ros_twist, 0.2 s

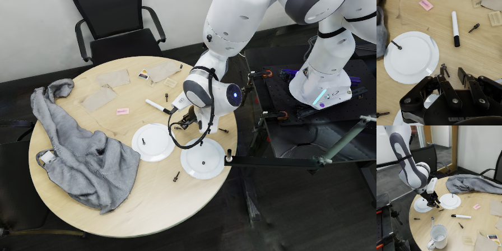R 478 -29 78, 42 -36 -83, -70 -72 -4, 37. Camera 546 524 925, -9 -53 -85, -99 16 0

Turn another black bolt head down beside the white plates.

twist: {linear: {x: -0.006, y: -0.004, z: -0.048}, angular: {x: -0.05, y: 0.03, z: 0.06}}
gripper: {position: 0.036}
